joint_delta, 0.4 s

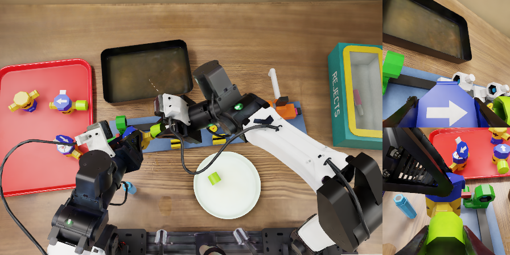R joints 37 98 68 -20 -49 -37, 255 106 187, -12 85 -51, 99 9 -8, 28. L joints -17 29 21 -22 -2 -39, 241 179 175, 84 -23 -50, 11 -82 56, 45. Camera 24 35 906, 31 0 -95, -1 -100 0

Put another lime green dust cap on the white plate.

R475470500467481465489 L493499500498482494489
